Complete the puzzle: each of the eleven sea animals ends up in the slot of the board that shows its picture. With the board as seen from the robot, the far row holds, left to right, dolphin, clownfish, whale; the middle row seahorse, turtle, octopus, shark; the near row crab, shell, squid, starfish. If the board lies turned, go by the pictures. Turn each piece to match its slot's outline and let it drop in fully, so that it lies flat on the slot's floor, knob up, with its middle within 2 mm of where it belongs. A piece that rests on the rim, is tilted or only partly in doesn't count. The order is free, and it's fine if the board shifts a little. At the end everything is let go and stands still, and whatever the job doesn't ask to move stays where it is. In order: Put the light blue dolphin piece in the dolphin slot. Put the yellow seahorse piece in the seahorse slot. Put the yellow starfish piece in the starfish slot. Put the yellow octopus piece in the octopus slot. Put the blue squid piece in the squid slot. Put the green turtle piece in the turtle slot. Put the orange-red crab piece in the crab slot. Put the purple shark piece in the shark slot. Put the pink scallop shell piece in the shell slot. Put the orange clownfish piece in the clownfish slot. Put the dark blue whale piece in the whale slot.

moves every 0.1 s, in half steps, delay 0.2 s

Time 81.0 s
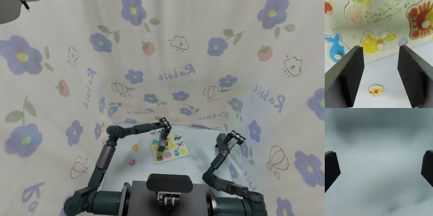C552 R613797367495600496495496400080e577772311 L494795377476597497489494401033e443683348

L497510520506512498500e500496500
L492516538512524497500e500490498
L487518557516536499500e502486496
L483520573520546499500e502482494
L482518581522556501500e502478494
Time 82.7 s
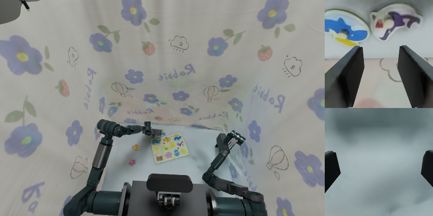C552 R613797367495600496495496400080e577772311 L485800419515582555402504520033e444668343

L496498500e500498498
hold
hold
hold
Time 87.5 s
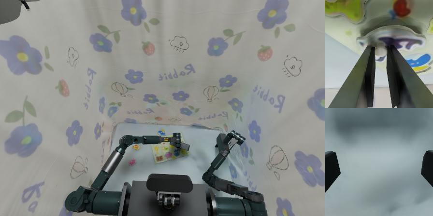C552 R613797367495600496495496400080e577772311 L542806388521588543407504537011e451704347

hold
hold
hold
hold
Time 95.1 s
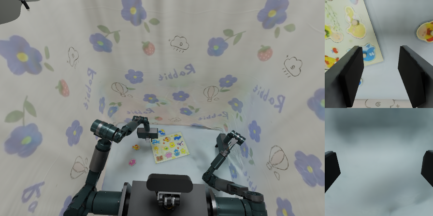C552 R613797367495600496495496400080e577772311 L471783382501600496400501500034e450650327

L385552395470458497500e499518520
L393542393472454495500e497518520
L414528408478456495500e497518518
L439518431486462495500e497514514
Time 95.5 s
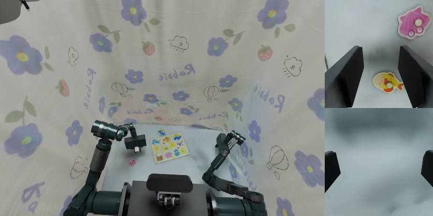C552 R613797367495600496495496400080e577772311 L450793363507597477403501476034e450652330

L466508461494476496500e498508508
L487502487498492500500e500502502
hold
hold
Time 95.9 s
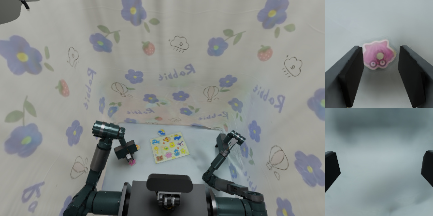C552 R613797367495600496495496400080e577772311 L438796350516594470411500454034e450655333

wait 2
L500518500
L502536500
L502550498e452518538
L502556498e438520545
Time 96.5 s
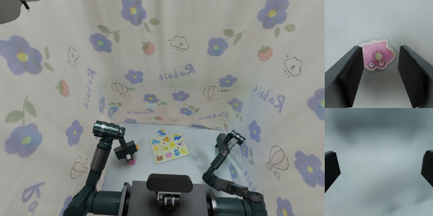C552 R613797367495600496495496400080e577772311 L438799350516594470411500454034e449656335

L506544498
L504532496
L500520496e461506520
L500512498e451498518
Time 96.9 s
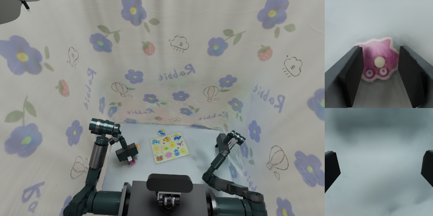C552 R613797367495600496495496400080e577772311 L438809350516594470411500454034e441661342

L504504500500498498466
L502500500500500498466
L500500502500500500488
L500500502500500500490
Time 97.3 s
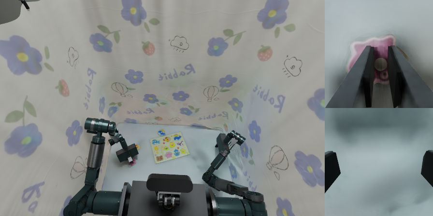C552 R613797367495600496495496400080e577772311 L439811350516594470411501454010e435661344

L500500500500500500490
L500500500500500500490
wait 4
L500484500
L500468500
L508458504e485462481
L516456505502502500490e485460479
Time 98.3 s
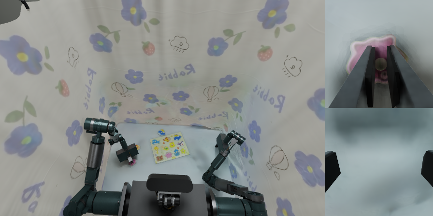C552 R613797367495600496495496400080e577772311 L439809350517594470411501454010e435660343

L553468516502508502490
L581484522500512504490
L597496528502514504490e545512486
L607500529502514506490e542520490
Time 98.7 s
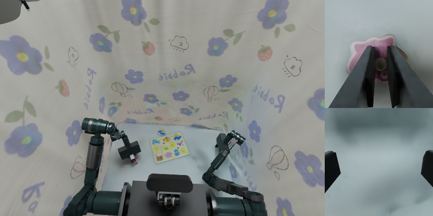C552 R613797367495600496495496400080e577772311 L446801352514594470410500457010e438655339

L613500527502516504490
L611502527502518504490
L607502527502516506490e542540496
L609502527502516506490e513544515
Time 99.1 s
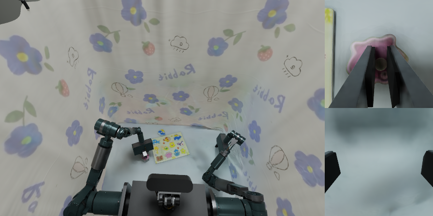C552 R613797367495600496495496400080e577772311 L469801358507595470406497467010e449660336

L613504527502514502490
L611508531504514502490
L601514524502514504490e496590538
L597520522500514502490e492610538
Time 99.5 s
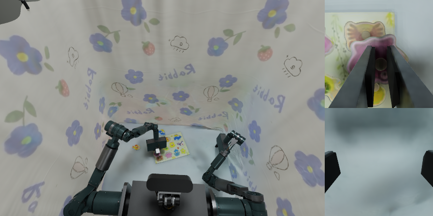C552 R613797367495600496495496400080e577772311 L492801364500596471403493477010e455671338

L567518511500508500490
L536512502
L516506499
L510508496
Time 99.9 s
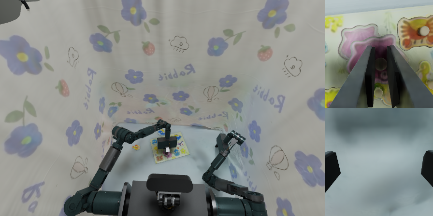C552 R613797367495600496495496400080e577772311 L509804368495596473401491485010e455688344

L506508496e486520511
L508506496e484522511
L510506494
L508506496
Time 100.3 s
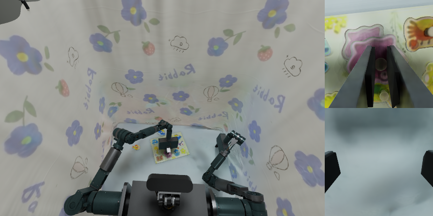C552 R613797367495600496495496400080e577772311 L510806368495596473401491485010e454692345

L504504496
Le494508504
Le494508504
hold
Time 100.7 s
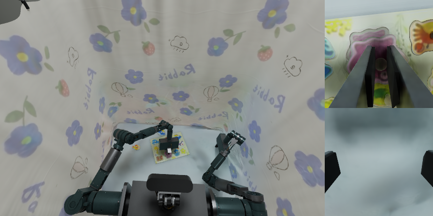C552 R613797367495600496495496400080e577772311 L512806367495596473401491485010e454694345

hold
hold
L502508496
L502514494
L502512494
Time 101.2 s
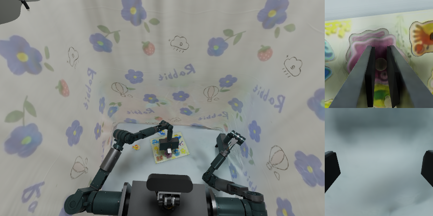C552 R613797367495600496495496400080e577772311 L512807366496596472401491485010e453695346

L504508496e492522506
L506504496e490524506
L506504496
L506502496
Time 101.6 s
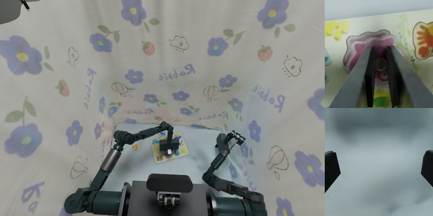C552 R613797367495600496495496400080e577772311 L512809366495596473401491485010e453697346

L504502498
L504502498e496518502
L506500496e492520504
L508500494
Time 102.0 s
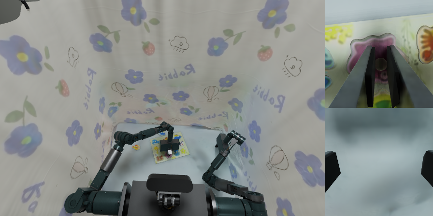C552 R613797367495600496495496400080e577772311 L513809365495596473401491485010e452699347

hold
L500500500500502500524
L500500500500502500524
L500500500500500500511
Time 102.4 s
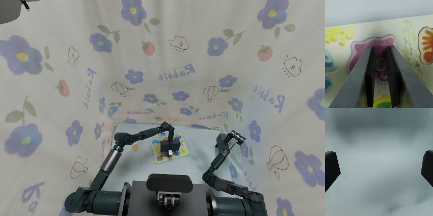C552 R613797367495600496495496400080e577772311 L514809365495596473401491485022e451700347

hold
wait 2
L500488500
L500474500
L499458486
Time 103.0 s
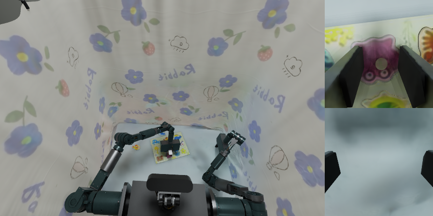C552 R613797367495600496495496400080e577772311 L514809365495596472401491486034e451699347

L499444474
L498450448
L497458430e472448503
L495472434e476466503
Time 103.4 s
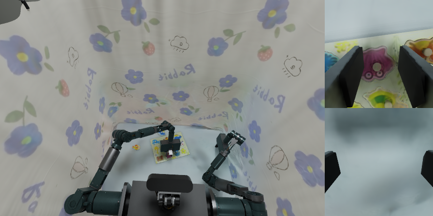C552 R613797367495600496495496400080e577772311 L514799358496596472402491485034e448691348

L498486446
L499494474
L500496494
hold
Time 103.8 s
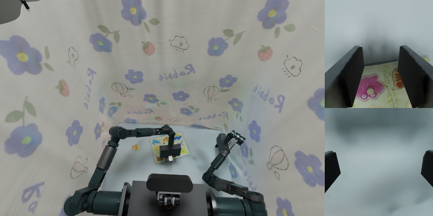C552 R613797367495600496495496400080e577772311 L513795346495596472401491486034e445684348

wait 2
L498502500e502502500
L492506494496498502500e502498498
L483510487492496504500e506492496
L473514481492494504500e506486494
L465516480492490506500e504480494
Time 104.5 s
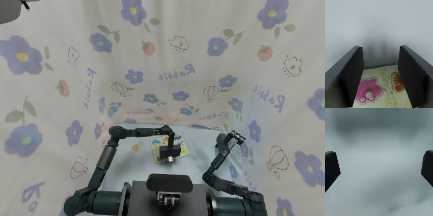C552 R613797367495600496495496400080e577772311 L512796346495595470402490484034e445683347

L457518480490486508500e506478492
L451520484490484508500e508476490
L446522490490478508500e507472488
L440520499490472508500e507470488
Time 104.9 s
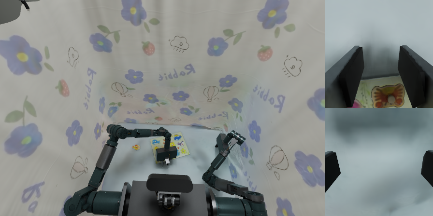C552 R613797367495600496495496400080e577772311 L505799341494592462404484477034e446679346

L436518511494468508500e507470486
L435516523498462508500e507468486
L435510533500456508500e505468486
L430508549504452508500e505468484
